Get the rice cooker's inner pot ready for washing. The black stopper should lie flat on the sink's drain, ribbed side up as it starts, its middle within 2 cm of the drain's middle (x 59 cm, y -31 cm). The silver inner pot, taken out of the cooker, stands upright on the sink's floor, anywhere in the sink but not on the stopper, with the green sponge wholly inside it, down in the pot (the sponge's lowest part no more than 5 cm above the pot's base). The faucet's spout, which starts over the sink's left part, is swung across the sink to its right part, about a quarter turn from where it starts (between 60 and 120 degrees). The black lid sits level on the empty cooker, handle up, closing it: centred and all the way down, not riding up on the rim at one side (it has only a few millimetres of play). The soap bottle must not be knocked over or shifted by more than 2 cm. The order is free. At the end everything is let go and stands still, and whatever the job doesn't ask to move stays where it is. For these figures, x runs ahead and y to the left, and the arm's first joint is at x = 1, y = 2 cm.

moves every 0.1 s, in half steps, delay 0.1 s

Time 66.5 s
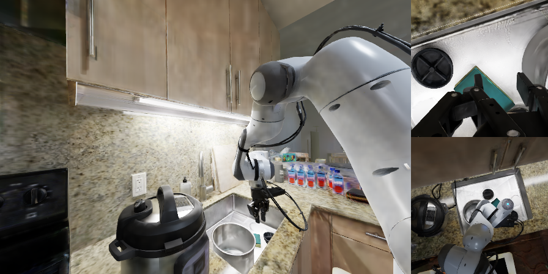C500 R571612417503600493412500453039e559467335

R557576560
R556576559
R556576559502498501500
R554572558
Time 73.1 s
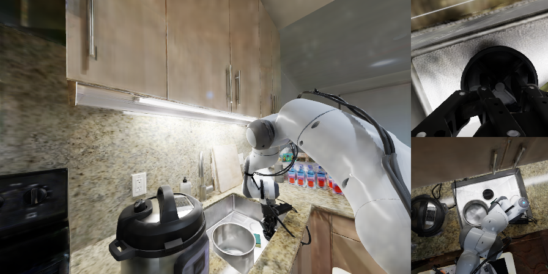C500 R591640436505599491413500450027e564495359

R410448502499484502490
R406470502498482499490
R406484505498482499490
R406488509498482499490
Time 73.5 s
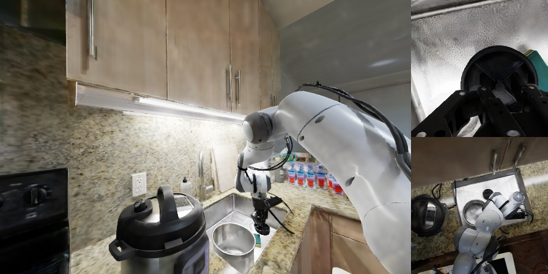C500 R579634438506599492418500443027e559490356

R406488516499482502490
R408488522499484502490
R410490526499484502490
R409492527500482500490
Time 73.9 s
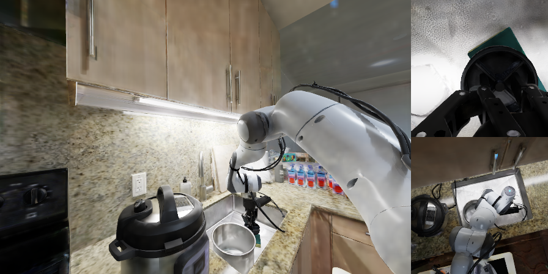C500 R565633439506599492424500435027e554491355

R408496529498482499490
R407498531498482499490
R406496537498482499490
R405494541501482498490
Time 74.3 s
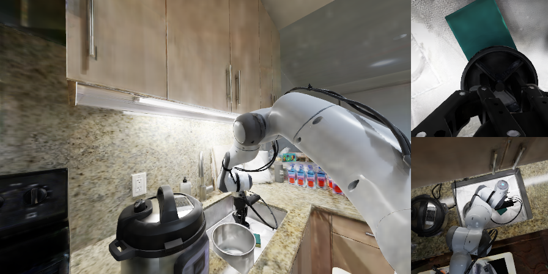C500 R552633442507599492431499428027e551493355

R433494534501488498490
R431496533501488498490
R428498534500486500490
R425518532500486500490
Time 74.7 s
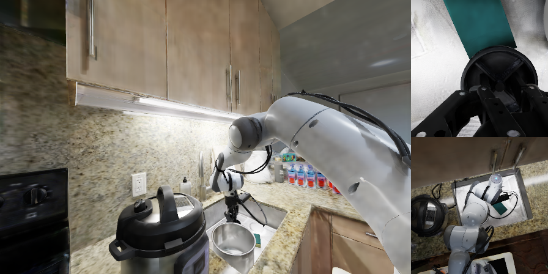C500 R541632445508599494437500423027e547496355

R429532530500486500490
R446536524498490499490
R465542519
R480540518
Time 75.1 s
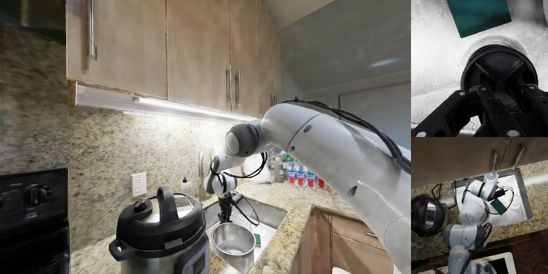C500 R532636447508599494442499419027e545502356

R486536515
R489524514
R489518514
R489514514
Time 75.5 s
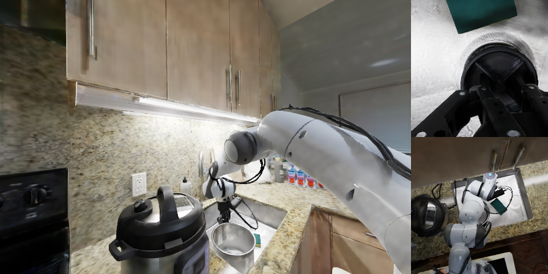C500 R531642448509599493443499418027e544507358

R490508513
R490508508
R491508504
R493508500
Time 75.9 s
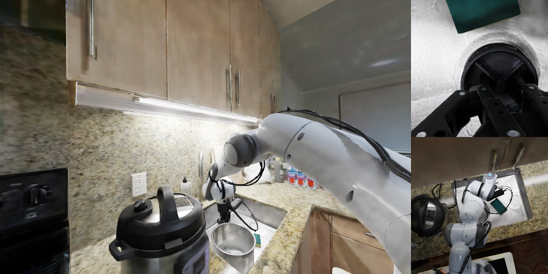C500 R531644448510599493443499418027e543509358

R493508500
R493506503
R492502505
R491498507
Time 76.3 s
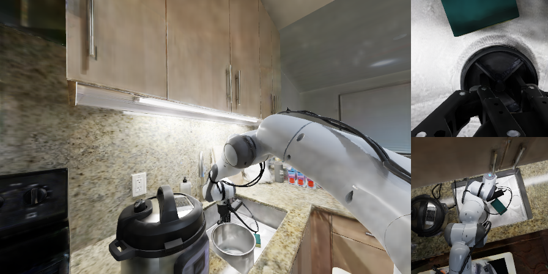C500 R531646447510599492443499418027e543510358

R490496508505502503490
R490496508505502503490
R490496508505502503490
R491496507
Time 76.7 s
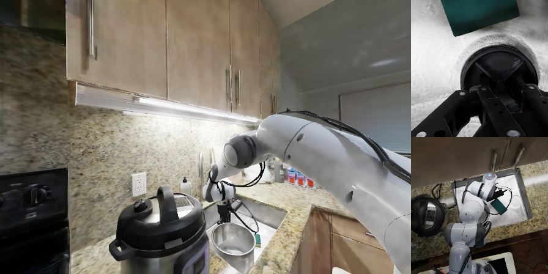C500 R531646447509599492443499418027e543510359

R496496502
R500496500
R501496498
R502496497
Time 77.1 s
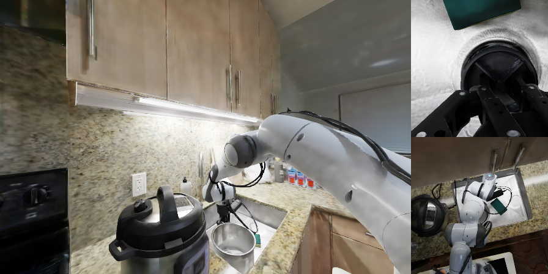C500 R530646448508599494442500418027e544510359

R502496497
R500496496
R500496496
R499496497
hold
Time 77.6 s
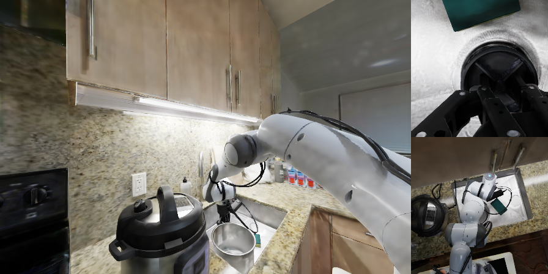C500 R530646448508599494442500418027e544509359

hold
hold
hold
hold
R500500500500500500514
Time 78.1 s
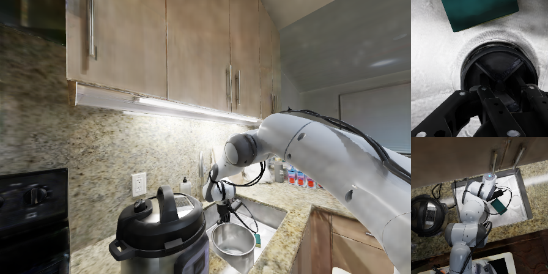C500 R530645447508599494442500418027e544509359

R500500500500500500510
R500500500500500500510
hold
hold
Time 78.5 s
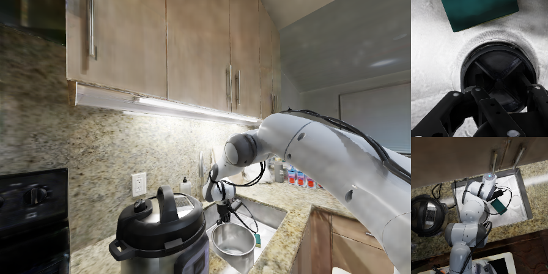C500 R530645447508599494442500418037e544509359

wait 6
R500480500
R500458500
R509424496503498499538
R521396489503494499538
R541396478504490498535
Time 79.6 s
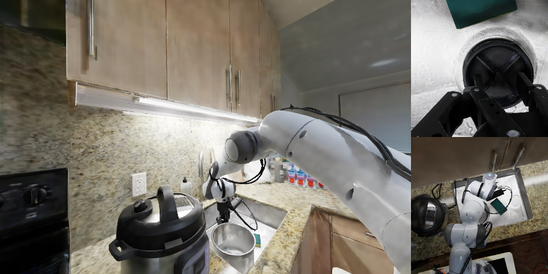C500 R530640449508600495442501418043e545505357

R556406468504488498527
R573432460508482498520
R579456457511478497512
R587476452513474498500
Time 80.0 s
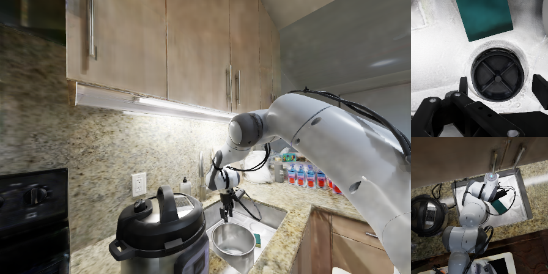C500 R536627447509600499446504416072e547492353

R590488451514474499500
R591494449516472500500
R588496450516472500500
R581500446513476501500
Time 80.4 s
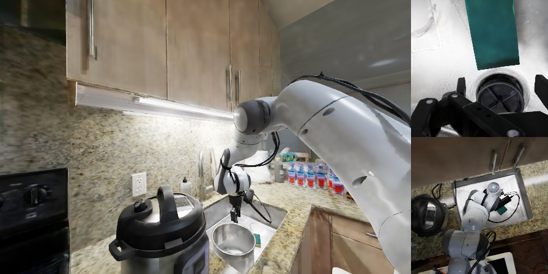C500 R549626441509599508456512411075e551484350

R570502446511480502500
R551500458508484502500
R541504466505486503500
R533506476505486503500
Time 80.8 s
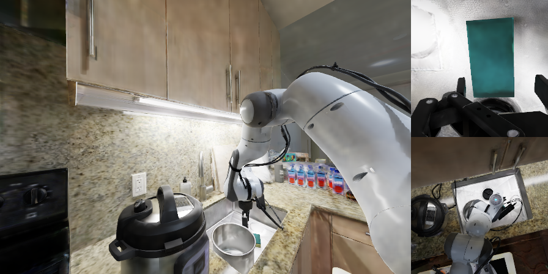C500 R559628434508599515464517408075e556480348

R531508483505488503500
R529510490504490500500
R524506495504492500500
R515504506502494501500
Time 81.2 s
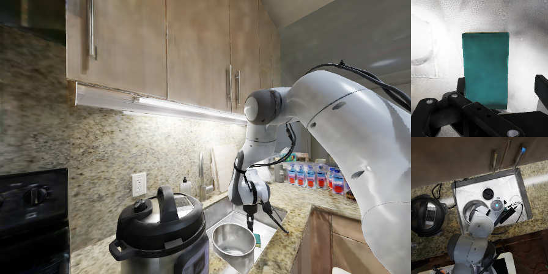C500 R562630430507598517467518407075e559479348

R507504516
R507504523
R506504529
R506506534
